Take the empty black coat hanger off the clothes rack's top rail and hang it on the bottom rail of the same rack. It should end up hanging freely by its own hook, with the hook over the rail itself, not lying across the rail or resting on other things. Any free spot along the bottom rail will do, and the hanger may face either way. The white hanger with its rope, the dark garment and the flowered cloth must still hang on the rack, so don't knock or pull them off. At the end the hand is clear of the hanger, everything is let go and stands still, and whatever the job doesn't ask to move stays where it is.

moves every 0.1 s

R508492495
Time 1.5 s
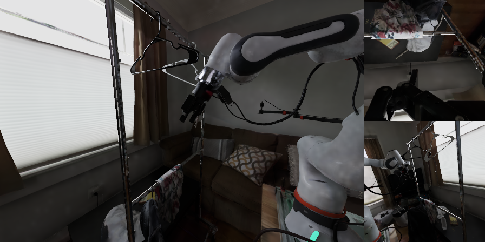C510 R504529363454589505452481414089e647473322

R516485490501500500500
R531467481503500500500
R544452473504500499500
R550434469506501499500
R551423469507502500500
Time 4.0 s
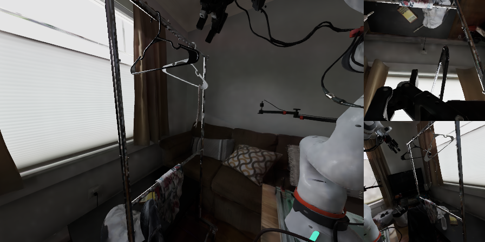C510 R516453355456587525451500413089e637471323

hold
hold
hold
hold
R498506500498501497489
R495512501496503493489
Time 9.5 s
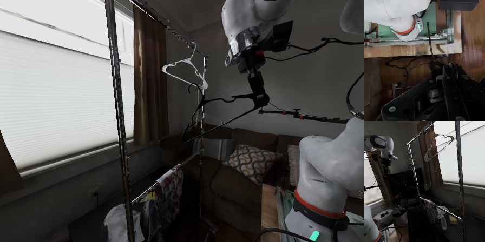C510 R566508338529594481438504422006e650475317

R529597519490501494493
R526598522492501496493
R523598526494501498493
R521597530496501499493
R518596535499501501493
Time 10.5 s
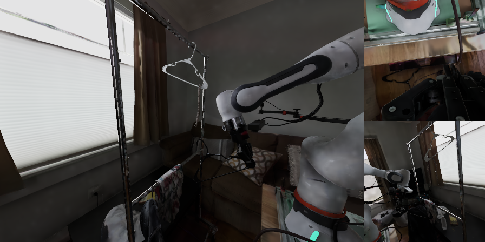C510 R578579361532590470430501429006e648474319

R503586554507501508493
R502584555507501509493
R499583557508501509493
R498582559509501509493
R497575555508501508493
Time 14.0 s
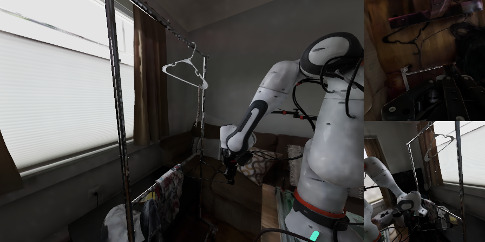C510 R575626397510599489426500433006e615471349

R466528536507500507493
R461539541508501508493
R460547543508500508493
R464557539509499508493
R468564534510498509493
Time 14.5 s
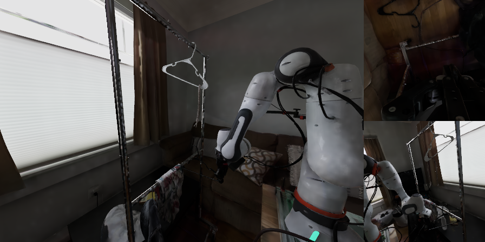C510 R562635410498600503425500434006e603477360

R474568528509498509493
R479569524508499509493
R483564521507499508493
R484559519506500507493
R485550515505499505493
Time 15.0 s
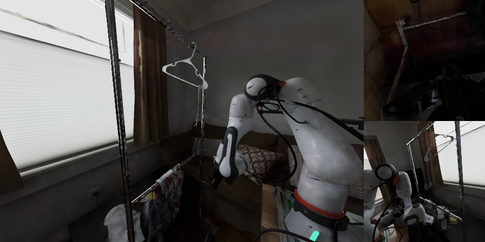C510 R557654417488598515425501434006e589492379

R486542512503499504493
R488532509502499503493
R491523507501499503493
R494516505
R496512504
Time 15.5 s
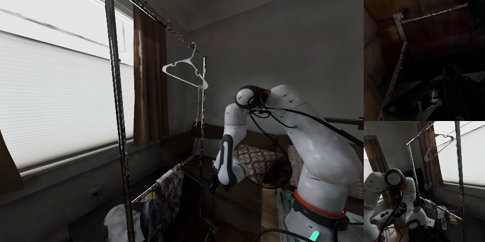C510 R554661420485597519424501435006e584501386

R497510502
R497509501
R497509500
R497509500
R498508501
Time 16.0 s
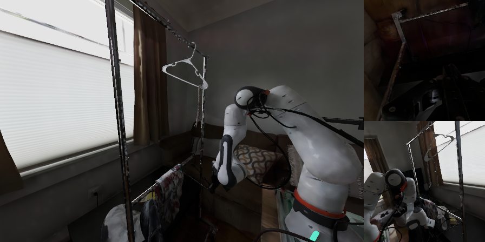C510 R553662420484597518425500434006e585502387

R499507501
R500504501
hold
hold
hold
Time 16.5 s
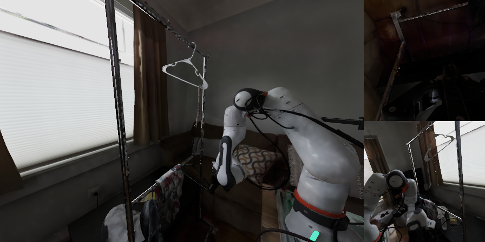C510 R553664420483597518425499434006e585504389

hold
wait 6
R501499499500500499527
R501499499500500499527
R500499499500500499525
R501499499500500499516
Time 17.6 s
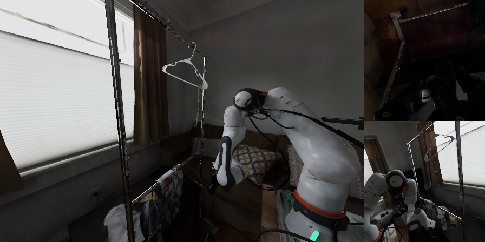C510 R553664420483597518425500434030e585504389

R501499500500500499507
R502498501
R502499501
R503499501
R502499500
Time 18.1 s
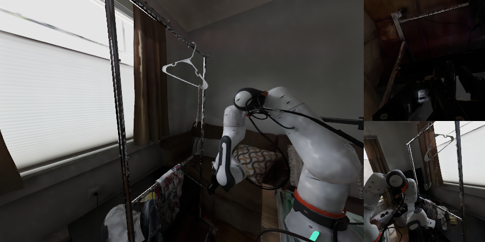C510 R553664420484597518425500434033e584503388

hold
hold
hold
R505487495500500500517
R509473490500500500517
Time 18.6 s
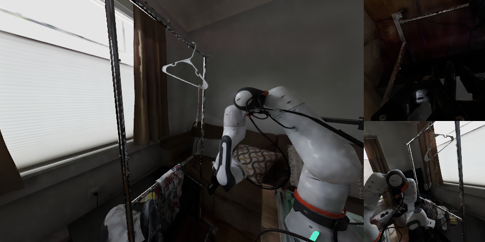C510 R554663420484597518425500434042e585501386

R516454483500500501531
R521439477500500501522
R522438475499500501535
R520443475499501501525
R514460482499501501517
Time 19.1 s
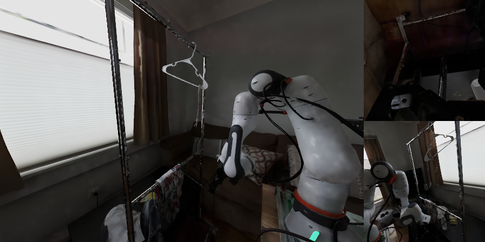C510 R560646413485597518426501433085e594487376

R508476488499501501508
R502488494
R499496497
R497500500
R496500500
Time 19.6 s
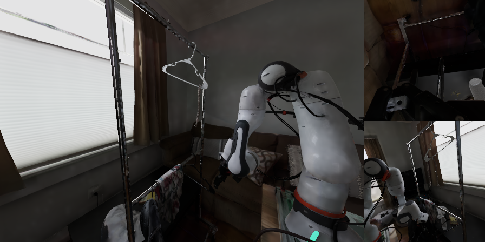C510 R562641411485597518426501433089e598482370

R496500501
R496501501
R497501501
R497501501
R497501501
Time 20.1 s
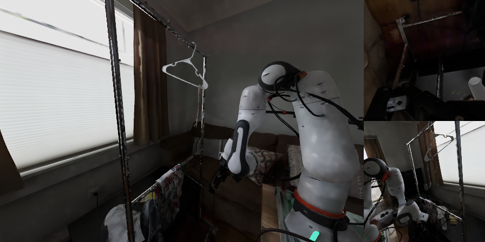C510 R562641411484597518425500434089e599482370

R498501502
R498501502
hold
hold
hold
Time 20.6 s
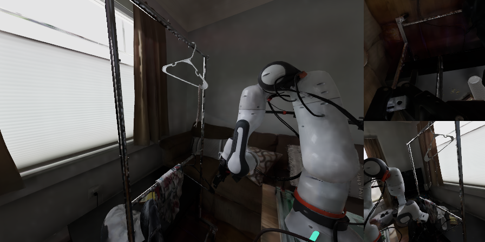C510 R561641411484597518425500433089e599482371

R501502500
hold
hold
hold
hold
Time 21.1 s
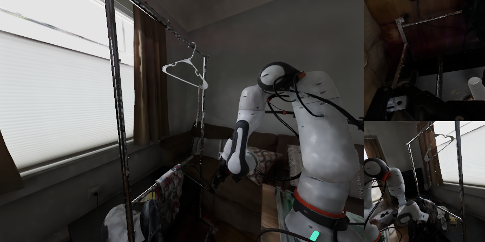C510 R561642411484597517425500433089e598482371

hold
hold
hold
hold
hold
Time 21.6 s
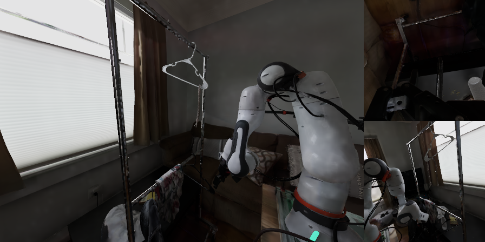C510 R561642411484597517425500433089e598482371

hold
hold
hold
hold
hold
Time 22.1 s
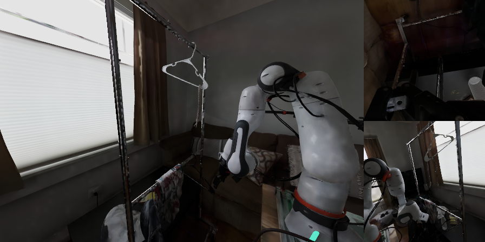C510 R561642411484597517425500433089e598482371

done
